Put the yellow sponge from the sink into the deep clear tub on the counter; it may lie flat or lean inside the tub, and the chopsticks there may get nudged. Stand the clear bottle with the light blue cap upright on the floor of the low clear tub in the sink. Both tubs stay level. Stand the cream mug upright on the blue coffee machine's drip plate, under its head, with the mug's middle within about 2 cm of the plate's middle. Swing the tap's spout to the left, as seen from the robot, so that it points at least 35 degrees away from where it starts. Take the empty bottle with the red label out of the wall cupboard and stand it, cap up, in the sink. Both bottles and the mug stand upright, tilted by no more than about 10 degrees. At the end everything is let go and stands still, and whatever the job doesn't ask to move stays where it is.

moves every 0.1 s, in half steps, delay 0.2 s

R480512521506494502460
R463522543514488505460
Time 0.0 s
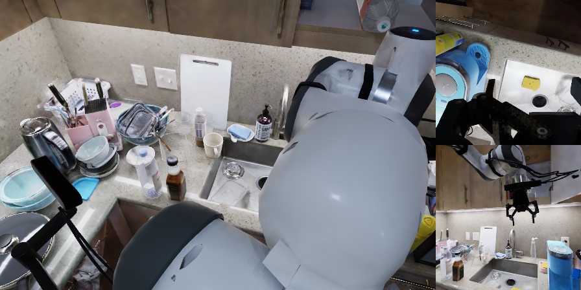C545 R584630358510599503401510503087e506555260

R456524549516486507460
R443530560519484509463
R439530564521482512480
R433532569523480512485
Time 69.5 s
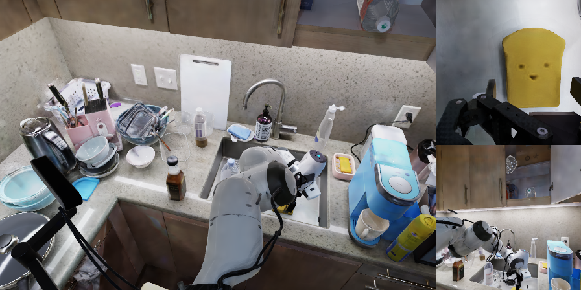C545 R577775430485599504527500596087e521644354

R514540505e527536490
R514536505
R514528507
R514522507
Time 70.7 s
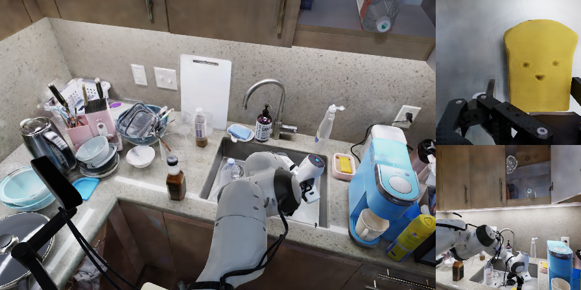C545 R578781429486599503527501596087e524647352

R502494504
R502492500
R500494496
R498496496
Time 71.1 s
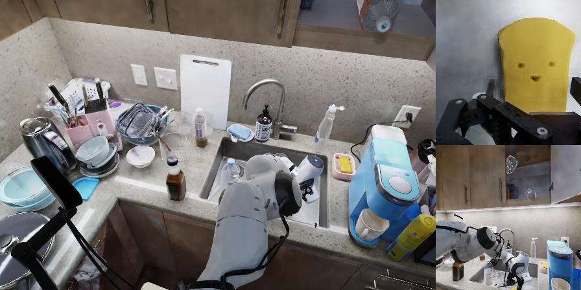C545 R578782431487599504527500596087e525650352

R496496496
R496498496
R496498496
R496498496
R496498496
R496498496
R496498496
R498498496
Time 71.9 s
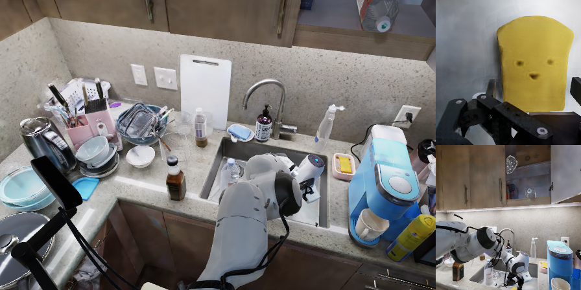C545 R579781431487599504527500596087e525650352

R498498496
R498498496
R498496498
R498496500
R498496500
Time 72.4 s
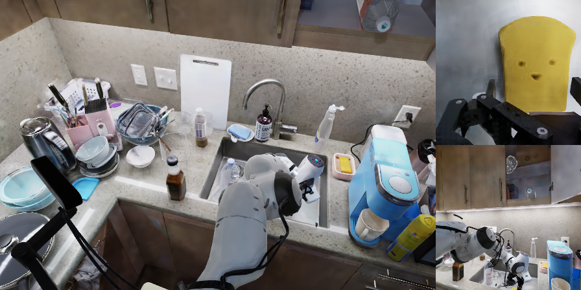C545 R579781430487599503526500596087e525650352

R500496502
R500496500
hold
hold
hold
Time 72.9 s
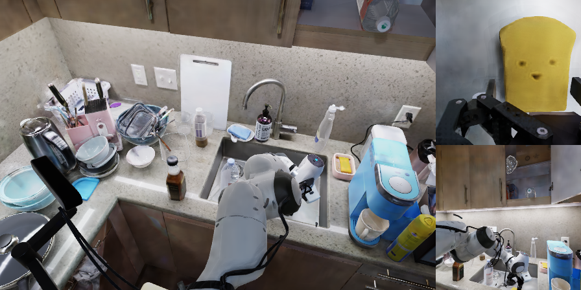C545 R579781430487599503527500596087e525649352

hold
hold
R498502502500500500460
R498502502500500500460
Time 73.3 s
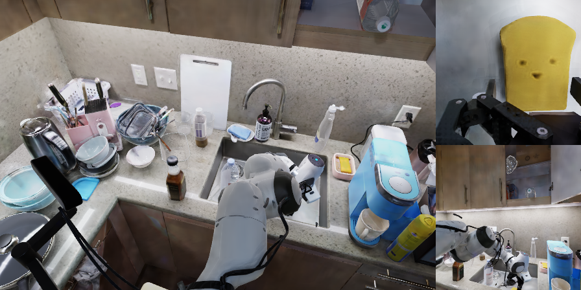C545 R579781430487599503527500596087e525649352

R500502502500500500460
R500502502500500500460
R500502502500500500460
R500502502500500500460
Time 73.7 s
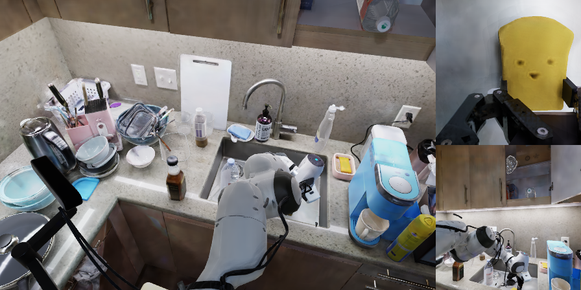C545 R579781430487599503527500596062e525649352

R500502502500500500460
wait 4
R495468508
R489434513
R482388521
R476352520500498500490
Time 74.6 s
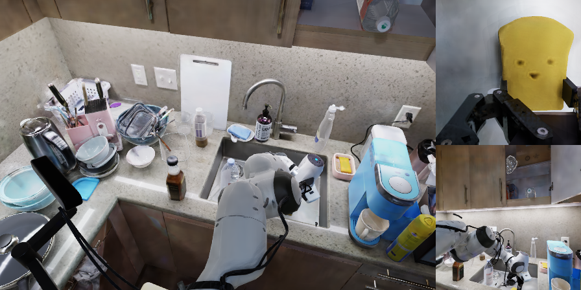C545 R578780431487599504527500596062e524647352

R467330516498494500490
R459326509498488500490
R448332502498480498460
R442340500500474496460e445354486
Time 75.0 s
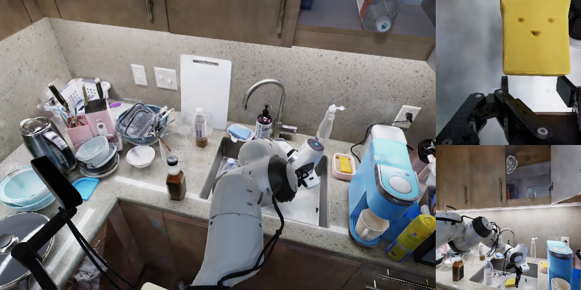C545 R575762438487599505525498597055e520636354

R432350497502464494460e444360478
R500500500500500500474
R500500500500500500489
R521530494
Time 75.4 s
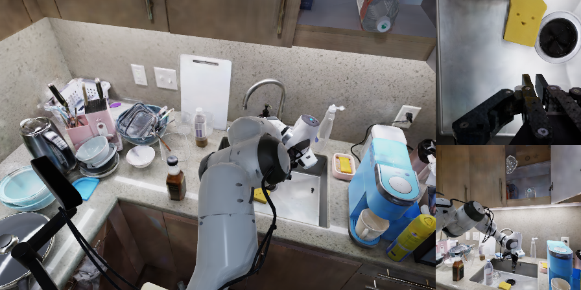C545 R566737442489599505514497599003e513619354

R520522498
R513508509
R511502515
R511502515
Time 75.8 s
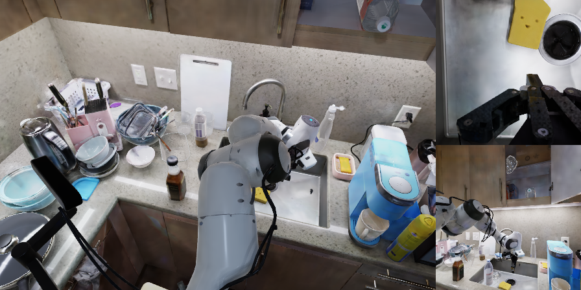C545 R567741440488599503517499599000e513618353

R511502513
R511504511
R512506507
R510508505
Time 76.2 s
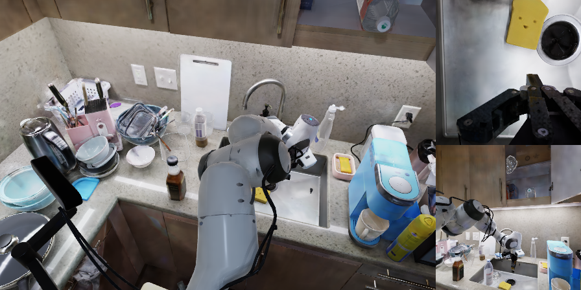C545 R567740441488599504516498599000e513618353

R506506502
R502504502
hold
hold
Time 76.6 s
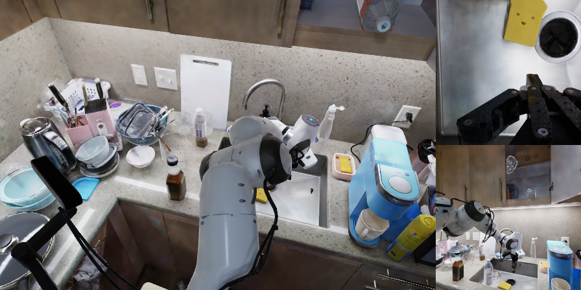C545 R569741441489599504516498599000e514619354

R498496500
R498496498
R500498498
R500498496
R486520501500510506540
R472542504501518512540
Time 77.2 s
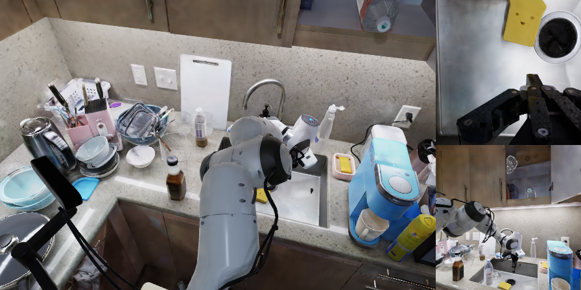C545 R569741442489599504516497599000e514620354

R457566507501528516540
R451584512503532518540
R452588518505534518540
R460584521505530514540
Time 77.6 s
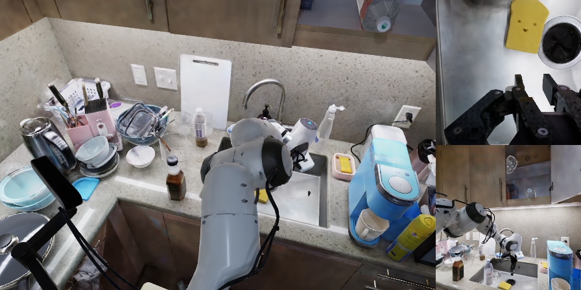C545 R564747441484599504523500597042e515623354

R468572520505524512532
R474558520505520510519
R478546520505516508506
R480536521505514508500
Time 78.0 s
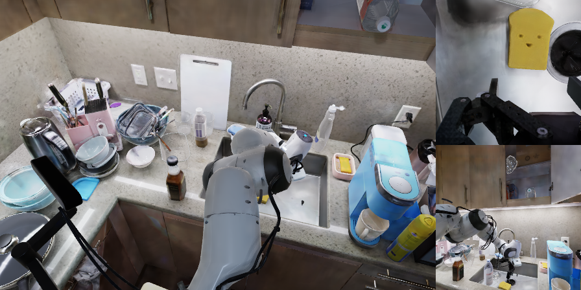C545 R559758441480598506532501595084e516629355

R485528519505514508500
R487524517504512506500
R489522515504510506500
R489522513504510504500
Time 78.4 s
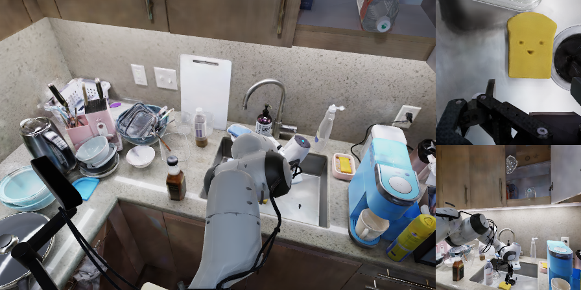C545 R557763442478597507536501593087e516633355

R487522513504510504500
R489522513504510504500
R491518513504508504500
R493512514504508504500
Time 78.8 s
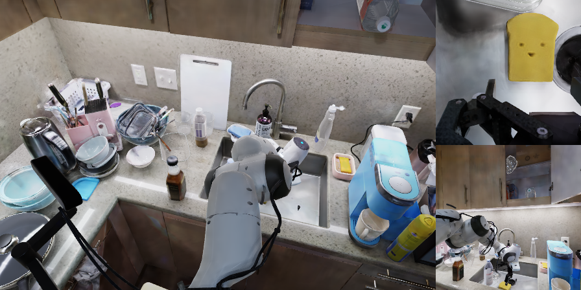C545 R556766442478597507537501593087e517635355

R493508512506508504500
R495506512504508504500
R495506512504508504500
R493506510504508504500
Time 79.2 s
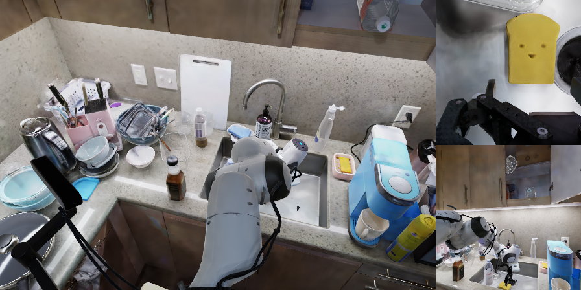C545 R555767443478597508537501593087e517636355

R495506508504506504500
R498504504
hold
hold
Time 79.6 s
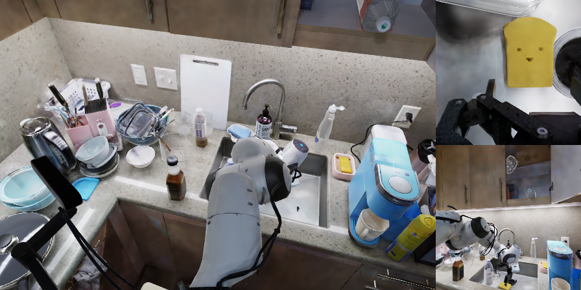C545 R555767444477597510539500592087e517637355

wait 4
R498504502
R496510504
R496512504
R496516506
R494520506
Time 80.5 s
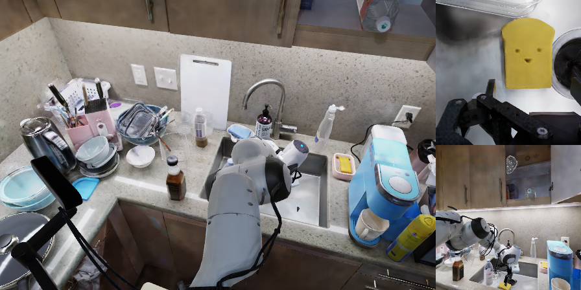C545 R555768444476597510540500592087e517638355

R496518506
R495518508
R495518508
R495514508
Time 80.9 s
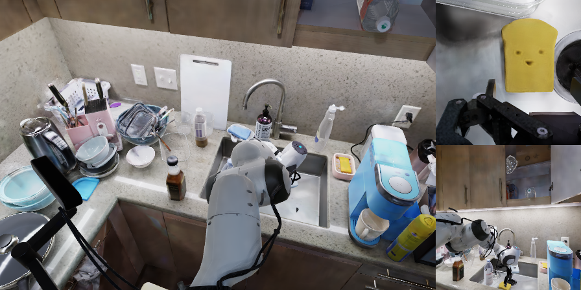C545 R554770445476597510539500592087e517640355

R495516508
R495518508
R495516508
R496518506
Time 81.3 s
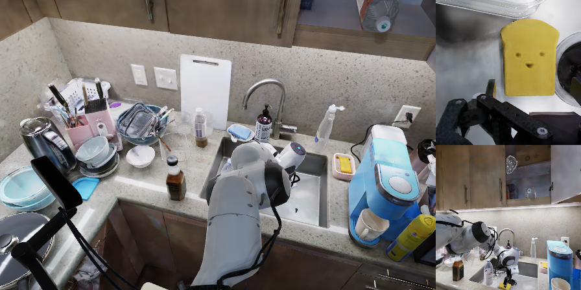C545 R553772445476597510539500592087e517643354

R496518506
R496516506
R496516506
R496516506
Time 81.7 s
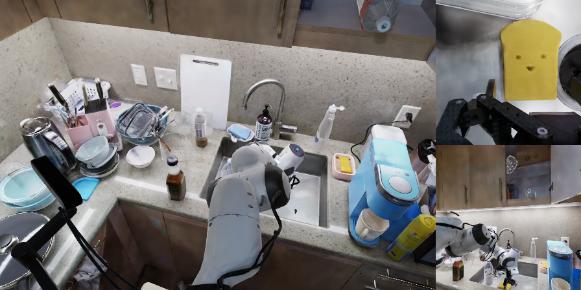C545 R552775446476597510539500592087e517645354

R496514506
R496516504
R496518504
R496516504e514512495
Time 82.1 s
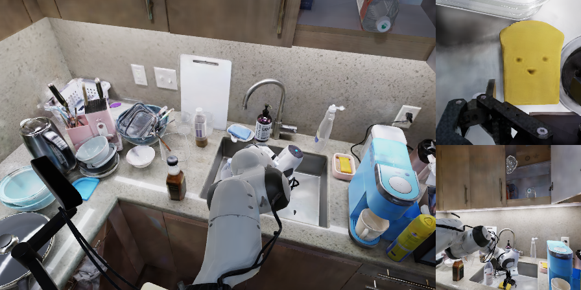C545 R552777446476597510539500592087e518647354

R496516502e514512495
R496516498
R500514496
R502510494
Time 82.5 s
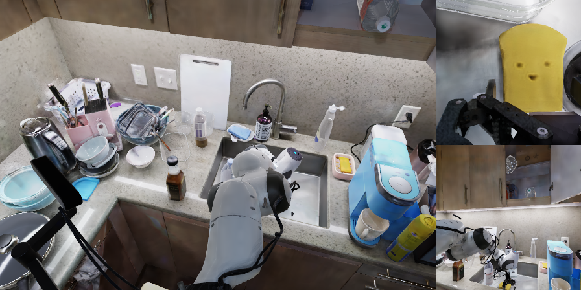C545 R550779447475596512541499591087e519649353

R502506496496498496500
R502502496496498496500
R502502496496498496500
R502500496496498496500
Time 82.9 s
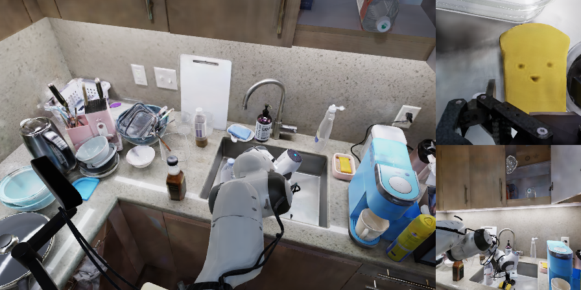C545 R550780446475596512541499591087e519650353

R502500496496498496500
R502500496
hold
hold
